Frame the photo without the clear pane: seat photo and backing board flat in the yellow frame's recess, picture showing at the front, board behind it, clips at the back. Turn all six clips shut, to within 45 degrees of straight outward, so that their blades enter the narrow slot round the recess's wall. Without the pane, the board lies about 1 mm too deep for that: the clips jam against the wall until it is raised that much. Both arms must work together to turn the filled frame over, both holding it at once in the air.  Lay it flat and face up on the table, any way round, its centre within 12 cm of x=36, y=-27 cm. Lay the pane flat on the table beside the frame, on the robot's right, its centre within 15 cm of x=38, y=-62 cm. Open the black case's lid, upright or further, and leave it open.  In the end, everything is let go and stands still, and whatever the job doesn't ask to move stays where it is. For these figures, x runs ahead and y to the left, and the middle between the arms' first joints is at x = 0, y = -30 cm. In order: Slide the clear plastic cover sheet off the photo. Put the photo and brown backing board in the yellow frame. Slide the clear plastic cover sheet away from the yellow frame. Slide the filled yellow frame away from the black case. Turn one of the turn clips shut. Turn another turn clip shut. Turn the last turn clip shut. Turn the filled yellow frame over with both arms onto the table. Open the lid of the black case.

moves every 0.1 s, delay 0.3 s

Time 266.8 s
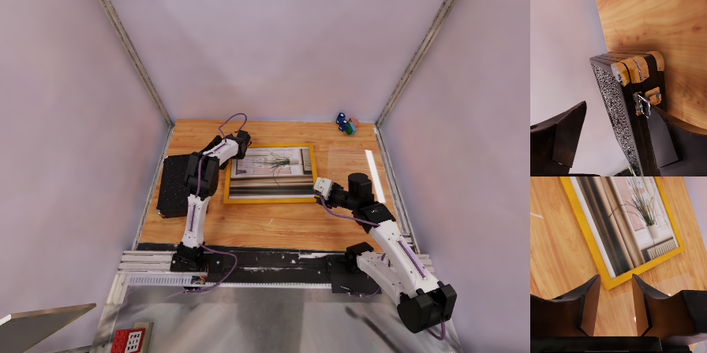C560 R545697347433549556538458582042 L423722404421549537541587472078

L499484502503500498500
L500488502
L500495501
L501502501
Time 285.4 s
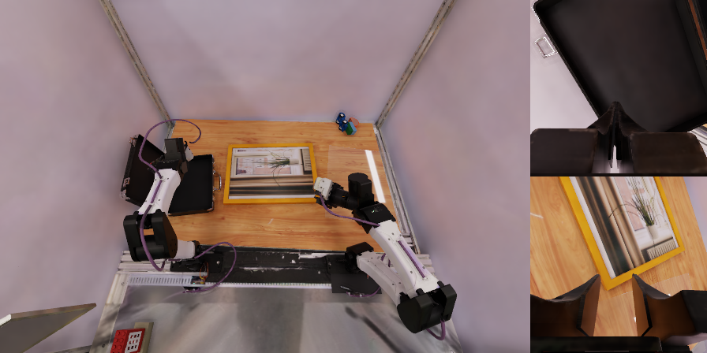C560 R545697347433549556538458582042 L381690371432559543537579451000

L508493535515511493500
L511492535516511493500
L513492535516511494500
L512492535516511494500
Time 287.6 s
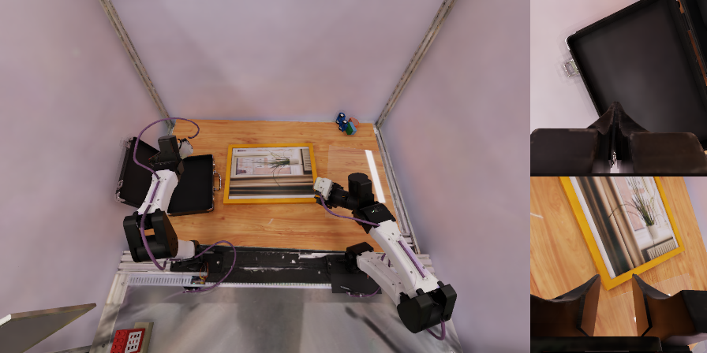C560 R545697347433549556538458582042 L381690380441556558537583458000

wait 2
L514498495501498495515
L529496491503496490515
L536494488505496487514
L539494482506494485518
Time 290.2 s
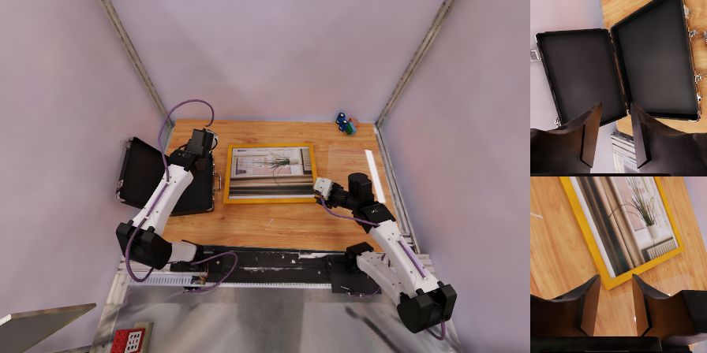C560 R545697347433549556538458582042 L421684371462568563575562478038

L495497492
L496498493
L497499495
L498501497
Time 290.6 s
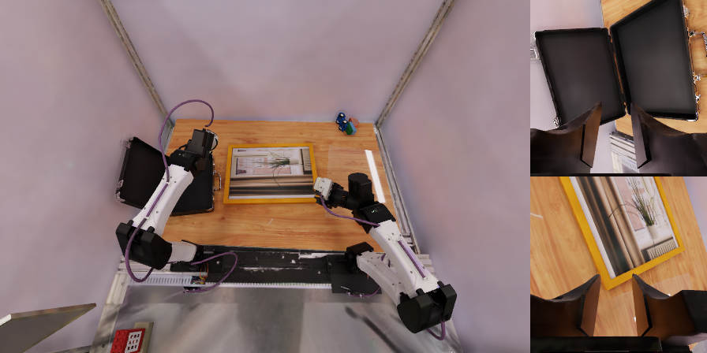C560 R545697347433549556538458582042 L421684371462568563576562479038

L499503499
L500503499
L500503500
L500503500
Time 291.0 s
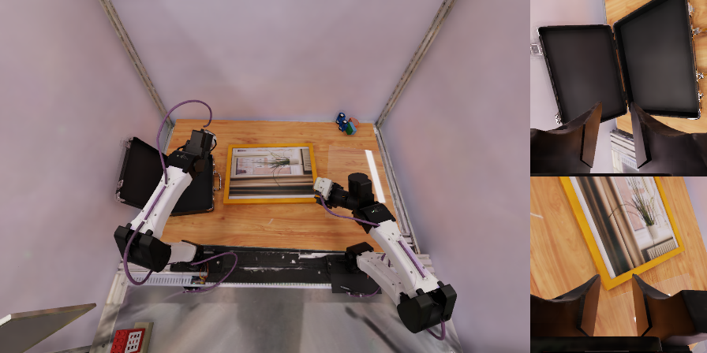C560 R545697347433549556538458582042 L420682369461567563576562480038

L500503500
L500503500
L500503500
L500503500
L500502500
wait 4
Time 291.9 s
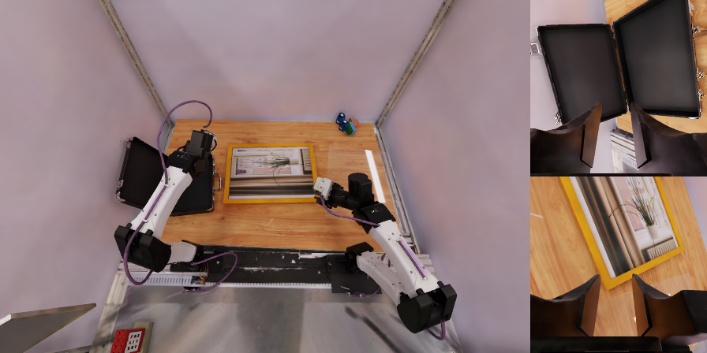C560 R545697347433549556538458582042 L420683369461567563575563480038

hold
hold
hold
hold
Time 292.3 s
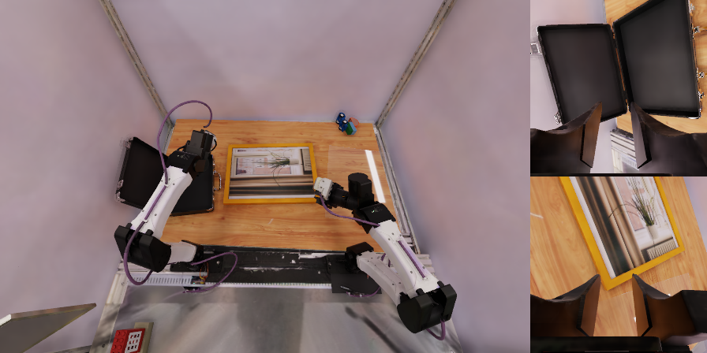C560 R545697347433549556538458582042 L420683369461567563575563480038

hold
hold
hold
hold
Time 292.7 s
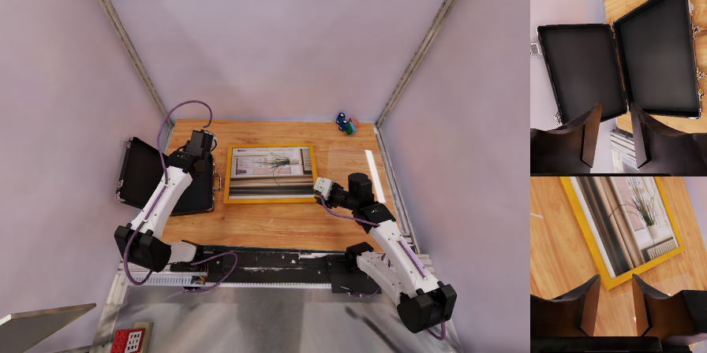C560 R545697347433549556538458582042 L420683369461567563575563480038

hold
hold
hold
hold
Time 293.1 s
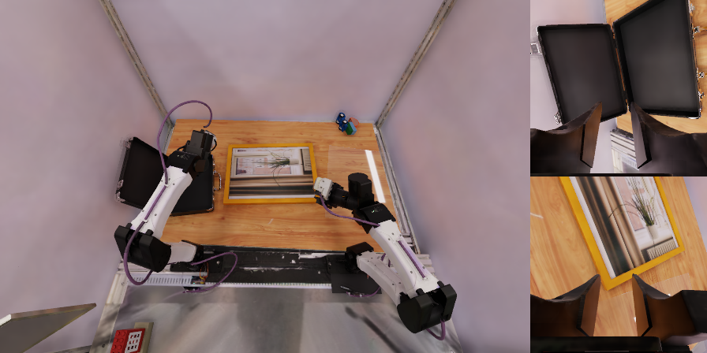C560 R545697347433549556538458582042 L420683369461567563575563480038

done
